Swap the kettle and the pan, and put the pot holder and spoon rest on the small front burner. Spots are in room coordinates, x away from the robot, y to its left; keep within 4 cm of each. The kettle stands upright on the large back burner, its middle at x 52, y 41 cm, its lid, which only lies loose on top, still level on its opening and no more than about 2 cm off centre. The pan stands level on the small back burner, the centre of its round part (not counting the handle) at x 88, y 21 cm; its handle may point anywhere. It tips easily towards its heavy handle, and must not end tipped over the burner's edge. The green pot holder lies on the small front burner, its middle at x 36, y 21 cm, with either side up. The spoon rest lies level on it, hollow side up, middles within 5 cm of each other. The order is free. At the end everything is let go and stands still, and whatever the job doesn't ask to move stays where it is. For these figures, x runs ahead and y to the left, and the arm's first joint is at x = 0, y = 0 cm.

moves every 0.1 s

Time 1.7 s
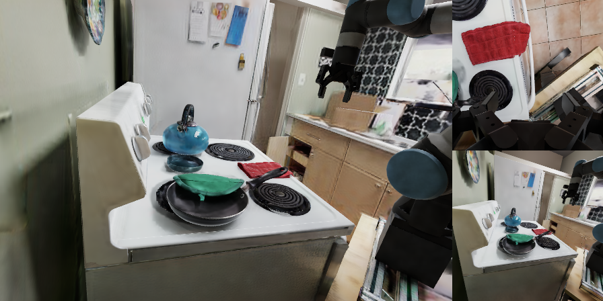C518 R593506441499600497599501513085

R491502503500500500466
R482503506500501500466
R461507513500502500468
R448509517500503500484
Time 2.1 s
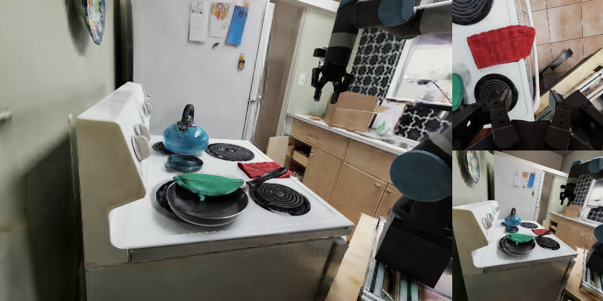C518 R585507444499600498599502512051

R433512521500503500500
R429512522500503500500
R425513523500503500500
R425514523501503500500
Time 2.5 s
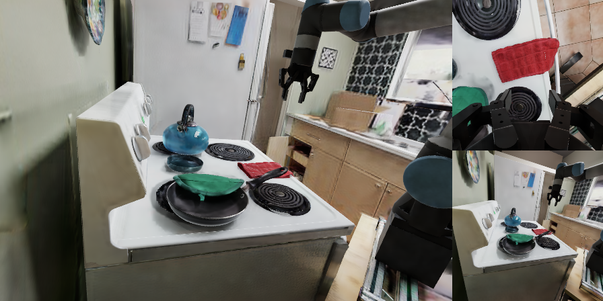C518 R559511453498600499600502508051

R426514523501504500500
R426514523500504500500
R426514524500504500500
R425515523500503500500
